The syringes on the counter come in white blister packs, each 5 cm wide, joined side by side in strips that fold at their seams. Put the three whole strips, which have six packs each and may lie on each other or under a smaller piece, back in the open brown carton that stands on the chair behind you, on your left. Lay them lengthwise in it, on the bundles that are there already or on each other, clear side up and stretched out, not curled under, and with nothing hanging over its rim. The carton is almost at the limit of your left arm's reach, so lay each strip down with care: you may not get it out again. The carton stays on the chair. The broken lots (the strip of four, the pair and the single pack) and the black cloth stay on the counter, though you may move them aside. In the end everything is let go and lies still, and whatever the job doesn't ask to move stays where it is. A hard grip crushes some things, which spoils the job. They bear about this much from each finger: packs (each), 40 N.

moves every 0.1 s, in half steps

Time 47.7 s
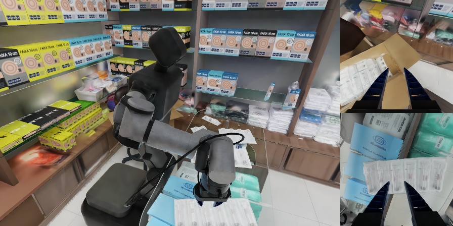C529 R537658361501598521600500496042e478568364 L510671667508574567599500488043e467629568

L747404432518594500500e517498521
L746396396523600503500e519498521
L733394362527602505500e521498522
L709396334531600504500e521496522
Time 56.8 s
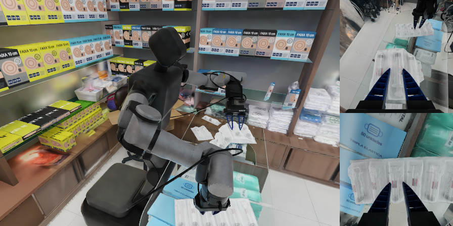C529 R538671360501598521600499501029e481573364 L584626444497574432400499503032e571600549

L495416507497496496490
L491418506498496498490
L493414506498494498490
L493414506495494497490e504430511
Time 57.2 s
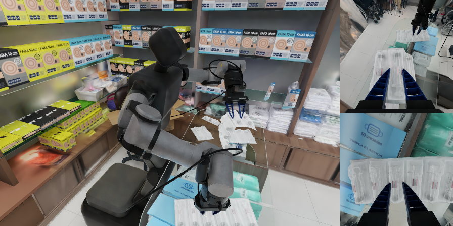C529 R538671360501598521600499501029e481573364 L582610445500573431400499499032e573589550

L493416506495494497490e501424516
L499452506
L498484500
hold
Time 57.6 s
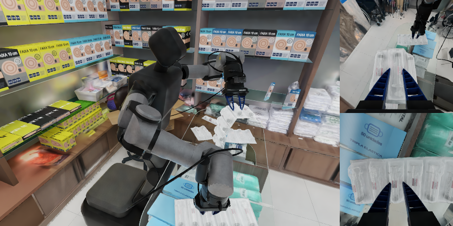C529 R538671360501598521600499501029e481573364 L582602446502572430400500497032e573581552

hold
hold
hold
hold
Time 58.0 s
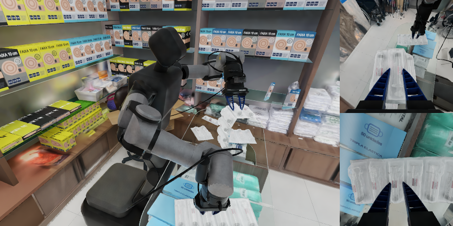C529 R538671360501598521600499501029e481573364 L582602446502572430400500497032e573581552

hold
hold
hold
hold
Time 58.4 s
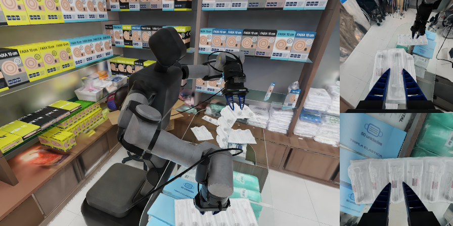C529 R538671360501598521600499501029e481573364 L582602446502572430400500497032e573581552

hold
hold
hold
hold
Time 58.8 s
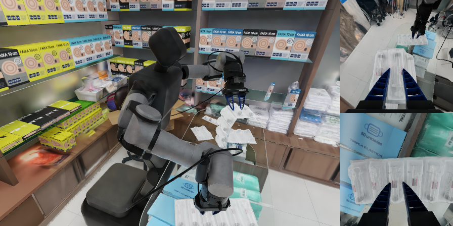C529 R538671360501598521600499501029e481573364 L582602446502572430400500497032e573581552

hold
hold
hold
hold
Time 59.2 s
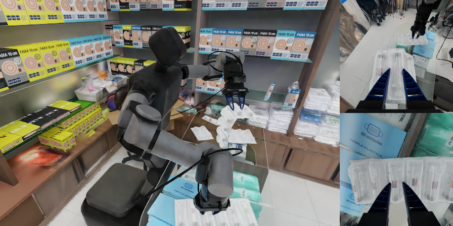C529 R538671360501598521600499501029e481573364 L582602446502572430400500497032e573581552

L503500504e500502500
L510498508498498502490e499508506
L521494514495496505490e497516513
L533492522491492506490e494524522
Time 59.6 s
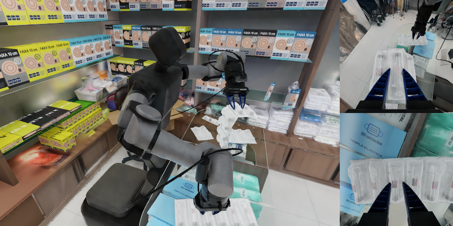C529 R538671360501598521600499501029e481573364 L584601448502570429400498495032e572583553

L543490532489488506490e490530531
L554490544487484507490e485536538
L565492558485480507490e481540545
L572496573485478507490e476542550
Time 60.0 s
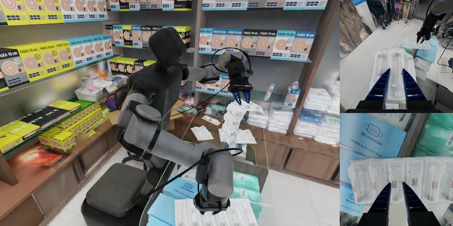C529 R538671360501598521600499501029e481573364 L595599458507564423401493485032e569590561

L577498588485474507490e468542554
L583502603485472507490e463542557
L584506619489468506490e457538560
L581510636491466504490e450534563
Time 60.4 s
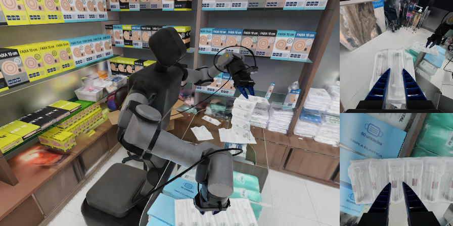C529 R538671360501598521600499501029e481573364 L611600479520557421407487466032e561598573

L576510650492464502490e442530565
L569514665496462501490e436524566
L557514676500462498490e431514563
L546510682502462498490e429508562
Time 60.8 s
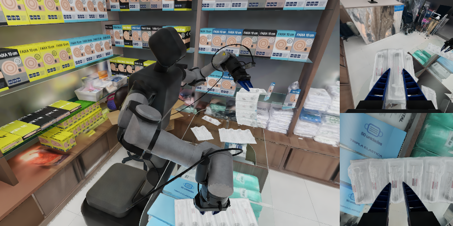C529 R538671360501598521600499501029e481573364 L623602512540555427418486444032e549602585

L532506683505464497490e428498558
L517500682509464494490e427490554
L504492677511466494490e428484548
L494484671515468493490e431476543
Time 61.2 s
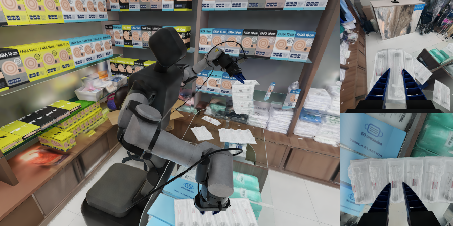C529 R538671360501598521600499501029e481573364 L626601547558557442433494426032e535600595

L486476660517470492490e436468536
L479468645519474492490e441464531
L476464630519478494490e448462525
L474460612519480494490e453460520
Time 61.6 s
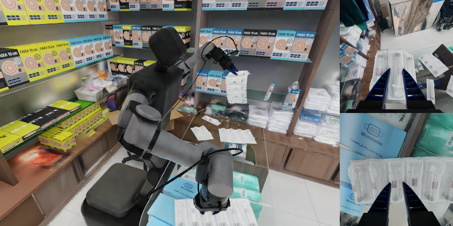C529 R538671360501598521600499501029e481573364 L622594575570560461446507416032e523593601

L473458595519482494490e459462517
L474458581519486494490e464464512
L477460568517490494490e471468508
L480464553513492495490e477472507
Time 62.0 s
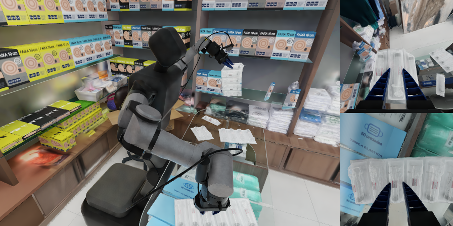C529 R538671360501598521600499501029e481573364 L617586590575561475454520413031e517586604

L484470540510492498490e482476504
L489478527508494498490e488482502
L493488516506498499490e492490502
L498496509e496496501
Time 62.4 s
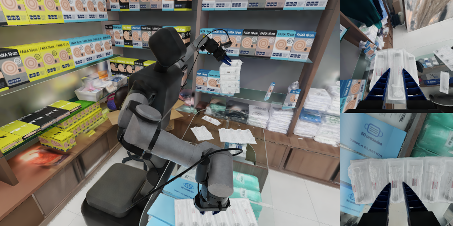C529 R538671360501598521600499501029e481573364 L615582594576561480457525413031e514583604

L499498504
hold
hold
hold
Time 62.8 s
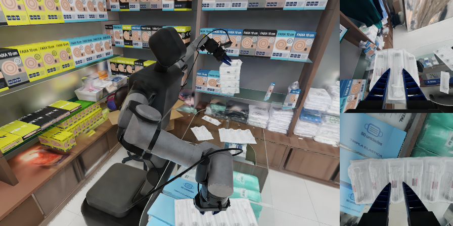C529 R538671360501598521600499501029e481573364 L615582594576561480457525413031e514583604

hold
L500500510500496500490e498502500
L498506531498488498490e492510502
L492514559494476499490e484520501
L484522589489466498490e478528501
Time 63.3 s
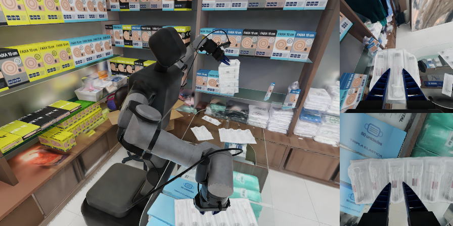C529 R538671360501598521600499501029e481573364 L613584603578561487468523408031e512586604

L474528612487456499490e471534500
L461538637483446497490e467542497
L444550653481438498490e462548494
L422562665479430498490e457554490
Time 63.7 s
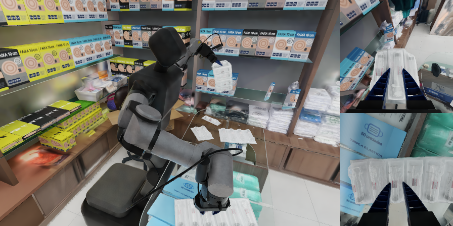C529 R538671360501598521600499501029e481573364 L604593632579560513508511401031e505594603

L398572668479426498490e454558485
L373586667479422496490e451562480
L347598658479418496490e448564474
L326606644479414498490e449562470
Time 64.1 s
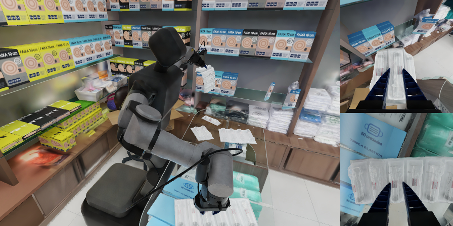C529 R538671360501598521600499501029e481573364 L576611666562563546562497421031e495606599

L305610624482414500490e452560465
L290616601484416499490e451558459
L280616574486418501490e452556455
L277610548488420502490e458550454
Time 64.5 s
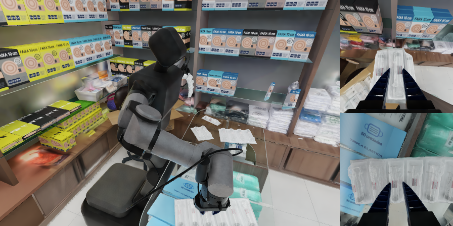C529 R538671360501598521600499501029e481573364 L532634685526569567595491472031e485618591

L282602523491424504490e462546453
L292594500493430506490e466540452
L307582483495438507490e468536454
L327568473496446509490e473530459
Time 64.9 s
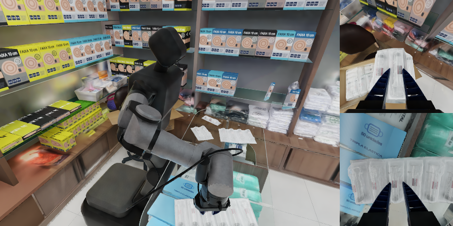C529 R538671360501598521600499501029e481573364 L491652685490573568598495520031e478625582

L354552467498454509490e478524464
L385540467499462506490e483520469
L416530470501472506490e489514476
L453516481501484504490e493508485
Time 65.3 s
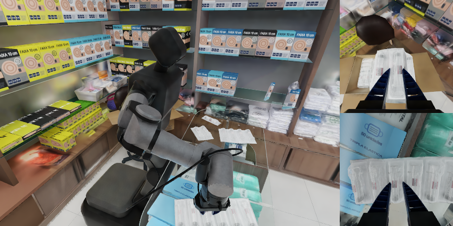C529 R538671360501598521600499501029e481573364 L469659679470572563590500544031e475629576

L484506493e497504495
hold
hold
hold
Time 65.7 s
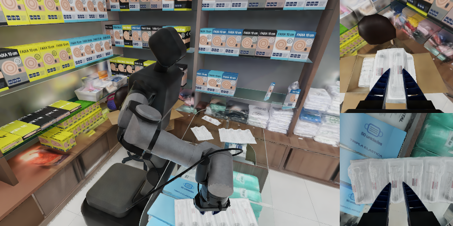C529 R538671360501598521600499501029e481573364 L468659678469572562589500545031e475629576

hold
hold
hold
hold
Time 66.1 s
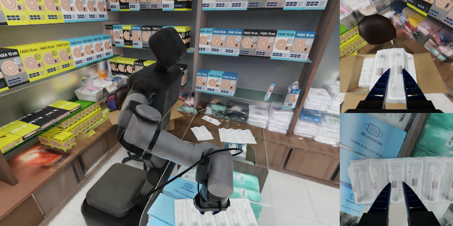C529 R538671360501598521600499501029e481573364 L468659678469572562589500545031e475629576

hold
hold
hold
hold
R508496527 L493528497498500498490
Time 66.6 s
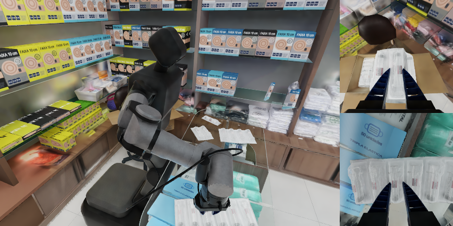C529 R538671361500598520600500500029e481573364 L468660678469572563590500545031e475629575

R515494552 L489558494493500497490
R521494571 L483578487489500496490e479496488
R524496568 L486576491491500496490e474490491
R527496570 L473568487494500499490
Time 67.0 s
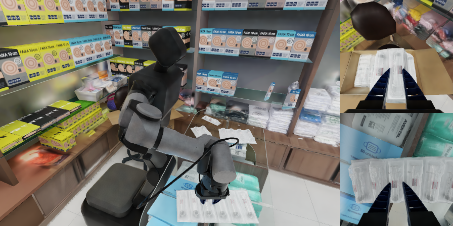C529 R541670373500598520600500500029e482572365 L466673677471575559590499544031e472629573

R527496570 L470566484
R525496570 L463566481
R525496570 L463566479e478496482
R525496570 L456560476e472492481
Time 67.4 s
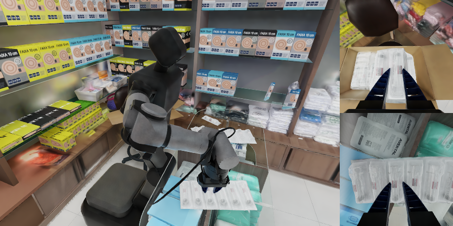C529 R545670386500598520600500500029e486573366 L459686674472576559590499544031e469631569

R527496570 L446552476
R527496570502500500490e526518507 L441544473
R525496570e528520508 L441540471
R525496570 L437536470
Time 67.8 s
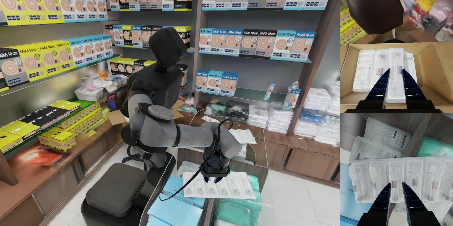C529 R549670399500598521600501499029e492575368 L449695669472576559590499544031e465630564

R524496568 L435536471
R523494571 L433534471e476488484
R522494569 L433532471e477486488
R524496568 L432532469
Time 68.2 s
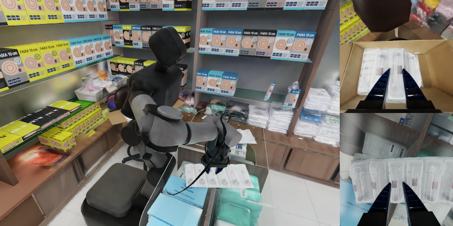C529 R552670412499598521600501499029e499577371 L437702664472576559590499544031e462629561

R524496568 L434534469
R523496571 L438536468
R523496571500500498490 L438536468
R524496568 L440538467
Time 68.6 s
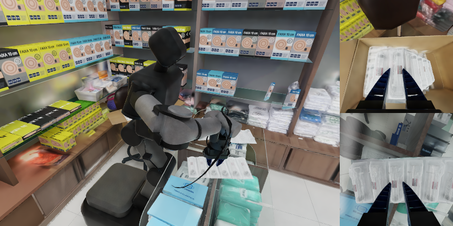C529 R556670425500598521600500498029e507579375 L426709658472576559590499544031e460628560

R522496569e539518531 L438538466
R517496541e522512518 L461522479
R514496540 L470522482
R516496540 L474526483
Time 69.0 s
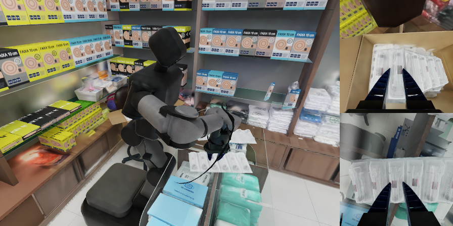C529 R559670434500598521600500498029e513581380 L418714654472576559590499544031e460627561

R515496544 L470530474
R511496524 L482518483
R510498520 L494516489
R513498522 L498518488
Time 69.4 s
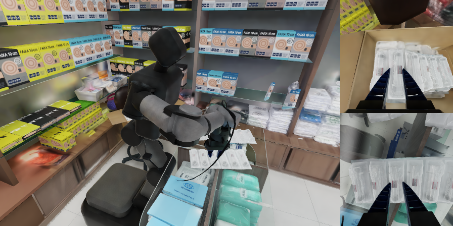C529 R560670440500598521600500499029e516582383 L415719651472576559590499544031e461627563

R511498524 L497520484
R508498519 L497516486
R507498515 L496512491
R507500513 L496512491
